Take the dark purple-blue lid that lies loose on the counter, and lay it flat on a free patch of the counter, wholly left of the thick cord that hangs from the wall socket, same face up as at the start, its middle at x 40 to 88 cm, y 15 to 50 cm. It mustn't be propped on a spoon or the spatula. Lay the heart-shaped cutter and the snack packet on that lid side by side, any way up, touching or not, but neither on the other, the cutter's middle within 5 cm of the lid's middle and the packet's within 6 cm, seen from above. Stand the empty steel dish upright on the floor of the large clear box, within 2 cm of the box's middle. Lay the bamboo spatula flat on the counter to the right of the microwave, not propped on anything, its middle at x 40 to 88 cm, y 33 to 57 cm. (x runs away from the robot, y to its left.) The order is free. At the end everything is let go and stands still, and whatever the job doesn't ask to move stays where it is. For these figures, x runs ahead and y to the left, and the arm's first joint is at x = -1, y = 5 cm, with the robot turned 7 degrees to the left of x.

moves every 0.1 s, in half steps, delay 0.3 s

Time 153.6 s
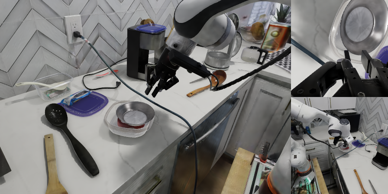C532 R516591399457589487414455476025e621492326

R527496478499488506500
R525496479499490506500
R524496481499490506500
R523496483501490507500
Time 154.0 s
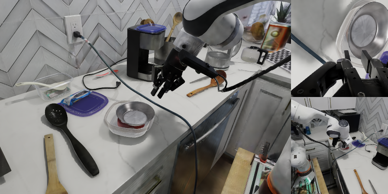C532 R521591398456588484416453472025e625493324

R517496484501492507500
R512496486500494504500
R509496487500494504500
R507498488500494504500
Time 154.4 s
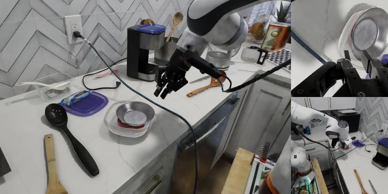C532 R523590397455588482418452470025e627493323

R506498489500494504500
R506500489500496504500
R505498491
R504498493
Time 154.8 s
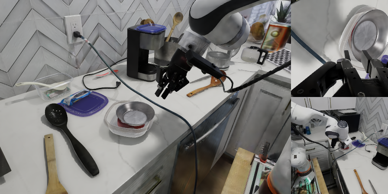C532 R524590396455587482418451470025e628493322

R502498496
hold
hold
hold
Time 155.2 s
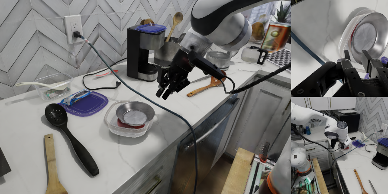C532 R525590395454587481419450468025e628494322

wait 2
R491516500
R484530496
R476544494
R473552499
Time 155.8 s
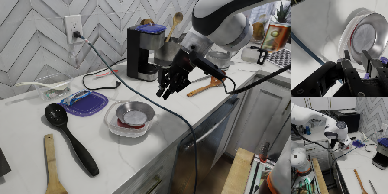C532 R525590395453586481420450468025e629494321

R478544504
R478540507
R480534508
R480530508
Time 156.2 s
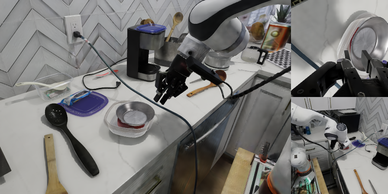C532 R522594392453586480420449469025e628493323

R483528507
R483526507
R483526507
R483526507
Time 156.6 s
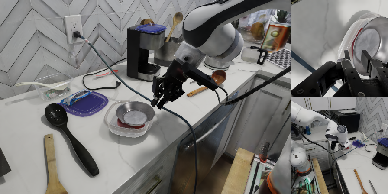C532 R520598392453586479420449469025e625492326

R486524506
R489518508
R491514509
R493510510
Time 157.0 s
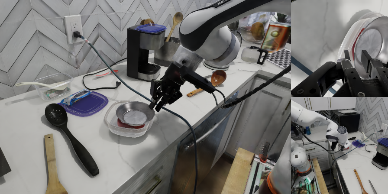C532 R519601391453586479420449469025e623492328

R494508508
R492506507
R493506505
R495506504
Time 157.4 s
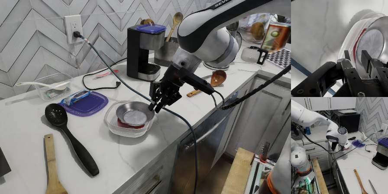C532 R518602392453586479420449469025e622492328

R498504504
hold
hold
R501496503
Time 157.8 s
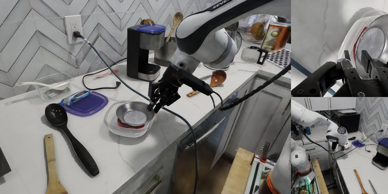C532 R518603392453586481420450468025e621492329

R501496503
R501496503
R499496502
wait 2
R500498500500498500475
R501498498500498500475
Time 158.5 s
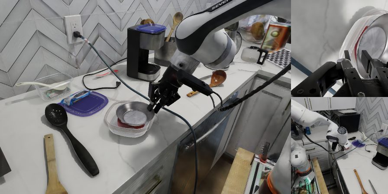C532 R518603392454587481419450468025e621492329

R501500498500498500477
R501500498500498500486
R501500498500500500495
R505504496
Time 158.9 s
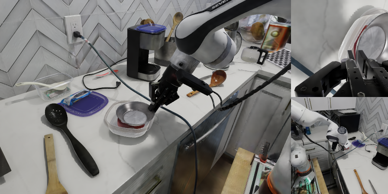C532 R517603393453587482420450468009e621492329

R505484496
R505466496
R505430496
R504398497
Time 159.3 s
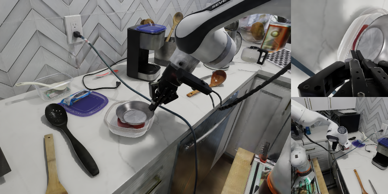C532 R517602393453586482420450468004e621492329

R504412500
R505438498
R506470497
R505490498498504495497
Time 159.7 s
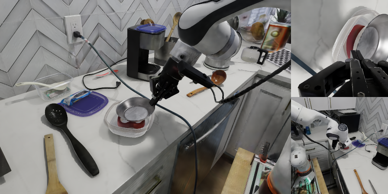C532 R517595393453586480421449467003e623492326

R505496498498504495497
R504496500498504495497
R502494501
R499494502
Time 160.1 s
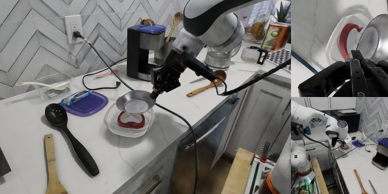C532 R517590392452586481421449466003e626493324

R497494501
R498496499
hold
hold
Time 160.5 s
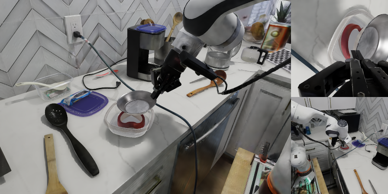C532 R518589392454587481419450468003e626493324

hold
R509496521
R518492543500500504497
R527490569
R535492587498498508497
R534498593498496508497
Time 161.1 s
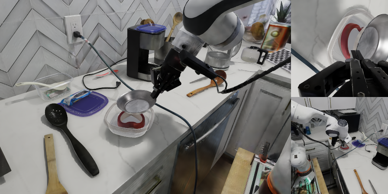C532 R518589394454587481419450469003e626493324

R534506598496494507497
R531514598497494505497
R526518596499494506497
R525524597499494506497
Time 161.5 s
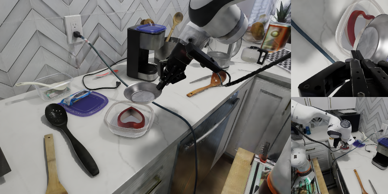C532 R523586404451585481420448471003e625492326

R525526597498494508497
R522526595497494510497
R521528597497494510497
R521530597499496511497
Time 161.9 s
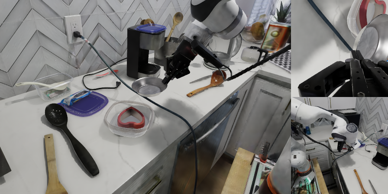C532 R529587417450584481421446471003e621492333

R520542594499496511497
R520552590499496511497
R515568578500494509497
R510576566501494507497
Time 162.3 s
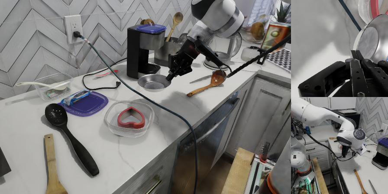C532 R534590429447582479423443472003e614492341

R501566548502496505497
R498562533
R494554524503496504497
R496548520504498505497
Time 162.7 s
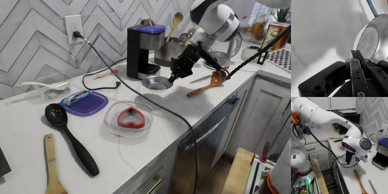C532 R538598439445581478424441472003e607493349

R499542520504498505497
R499538520506500506497
R499534522506500506497
R500532521507500504497
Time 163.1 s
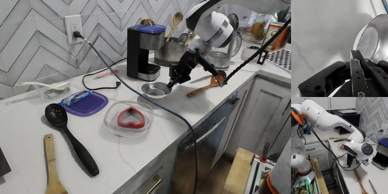C532 R538605440446580475424441472003e602495354

R500532521507500504497
R500532521507500504497
R499530520507500504497
R500526518507500504497
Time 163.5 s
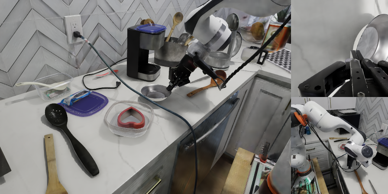C532 R538609440446580475425440472003e601496356

R500520518507500504497
R500516518507500504497
R500512518507500504497
R499512520507500504497
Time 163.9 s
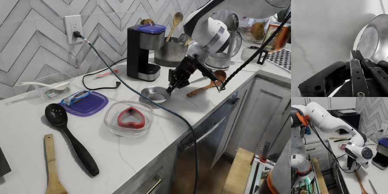C532 R538611440446580475425440472003e600496357

R500512518507500504497
R500512516505500503497
R502510510
R501504507
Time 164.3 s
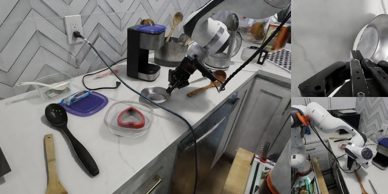C532 R538612441445580476425440472003e599496358

hold
hold
hold
hold
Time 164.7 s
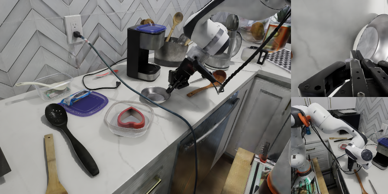C532 R538613443444580477426440471003e598497359

hold
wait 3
R501500498500500500518
R501498498500500500518
R501498498500500500517
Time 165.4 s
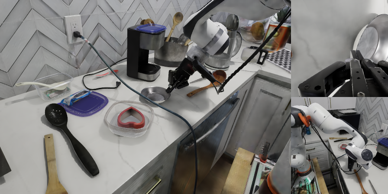C532 R538613443444580477426440471003e598497359

R501498498500500500508
hold
hold
R512480502
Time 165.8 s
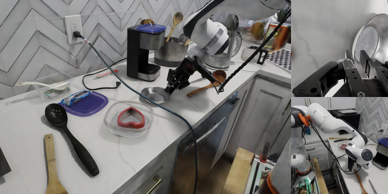C532 R538613443444580477426440471020e598497359

R526462507
R534436509503500495500
R537418506504498488500
R519418481506498476506
R500426457508498468506
R474444430508498468505
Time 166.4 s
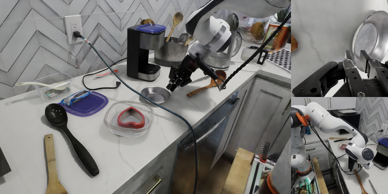C532 R540609445445581479425441469021e600496357

R457462416511500472500
R457478411511500474500
R462490410510502478500
R465492409509502480500
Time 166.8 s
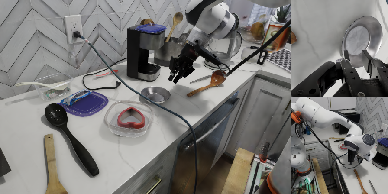C532 R540598442457588482419453464026e606493350

R469494413508504481500
R467494414508504481500
R467494414510502481500
R466494419510502481500
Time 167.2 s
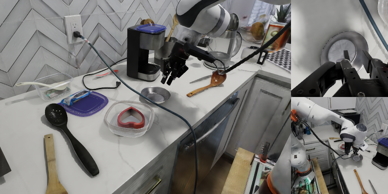C532 R531595429467593485415464461026e610492342

R465496418511502479500
R465496418512502477500
R466498423512502477500
R467496421512502477500
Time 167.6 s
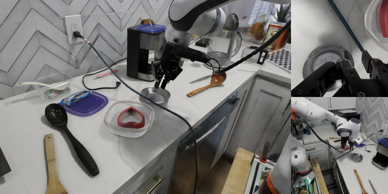C532 R524594417475596488413473459026e613491337

R471498428510504476500
R479496434510504478500
R485496447509504480500
R494494469506504485500
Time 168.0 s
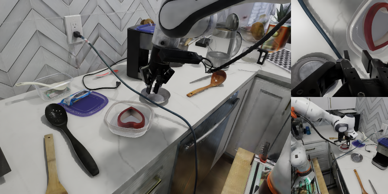C532 R516593405485599493411483457026e613491334

R496494478505504487500
R499494481503504486500
R497496480503502486500
R494496481504502488500
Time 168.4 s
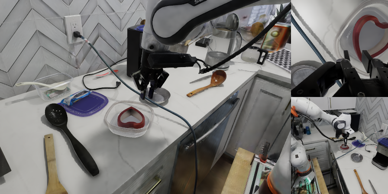C532 R512592397491600497411491456026e612491333

R493498483504502488500
R494500486504504488500
R494502486504504488500
R493502487504504488500
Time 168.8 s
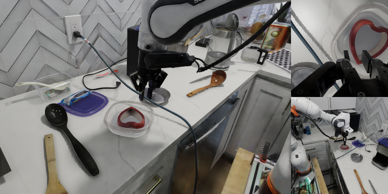C532 R511591393494600498411494456026e611491332

R498504492502502488500
R499504497501502489500
R502504501502504492500
R503504504502504492500
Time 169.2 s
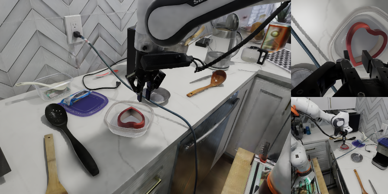C532 R509591391496600499410496456026e611491332

R504502502502504492500
R504502502502504492500
R502502501501502494500
R501502503
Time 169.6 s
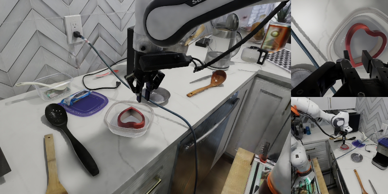C532 R509591390497600499410497456026e610491332

R503502504
R502500505
R503500504
hold
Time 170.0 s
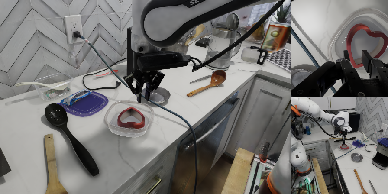C532 R509591390500600500410500456026e609491333

hold
hold
hold
R501518498
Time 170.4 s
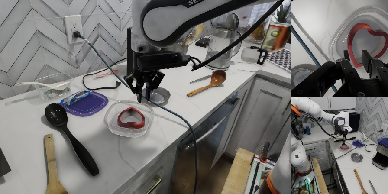C532 R509592391501600500410500457026e608491333

R501536498500502500500
R501554498
R500568500501504503500
R499568502503506504500
R499562502503506504500
R499552502503504504500
R499534502
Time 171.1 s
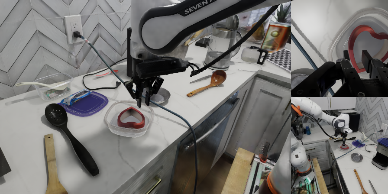C532 R510598391502600499409501457026e606492334

R499528502
R499524502
R500526500
R500528500503504504500
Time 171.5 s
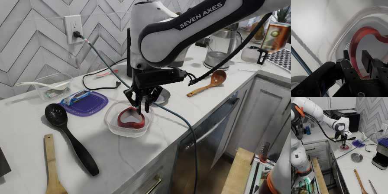C532 R510604391502600498409501459026e604492336

R500528500
R500528500
R499522502
R499516502
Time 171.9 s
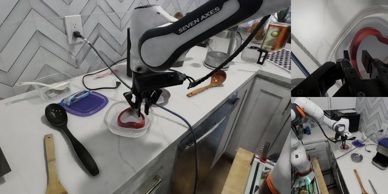C532 R509607391502600498409501459026e603492336

R501512503
R502508501
R502508501
R503506499
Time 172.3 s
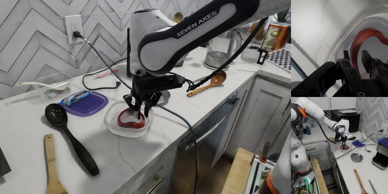C532 R509609391502600498408501460026e602492337

hold
hold
hold
R501496498
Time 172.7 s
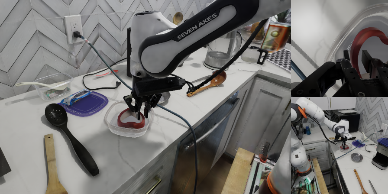C532 R509611391500600499408500460026e602492337

R501494498
R501496498
hold
hold
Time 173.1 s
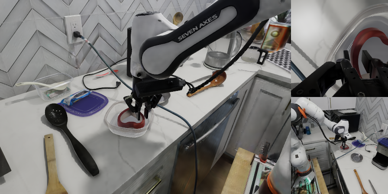C532 R509611391500600500408500460026e602492337

R500500500500500500473
R500500500500500500473
R500500500500500500475
R500500500500500500485
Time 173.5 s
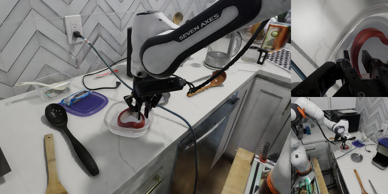C532 R509610391500600500408500460025e603492337

R500500500500500500488
R500500500500500500488
R500478500500500500488
R500456500
